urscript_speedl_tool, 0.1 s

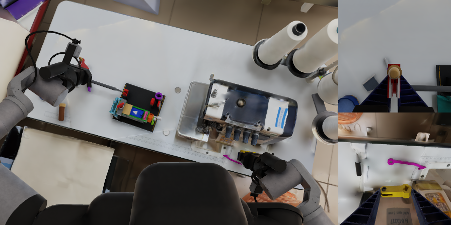R 296 1102 41, -8 98 20, -98 -11 14, 59. L -314 1051 358, 18 84 51, 95 -1 -32, 12. Camera 1159, 0 98 18, 100 0 0

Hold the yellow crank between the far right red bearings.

speedl(in_tool([0.017, 0.036, -0.022, -0.02, 0.16, -0.10]), a=5) # right
rq_move(208) # right
speedl(in_tool([0.000, 0.000, 0.000, 0.00, 0.00, 0.00]), a=5) # left
rq_move(255) # left
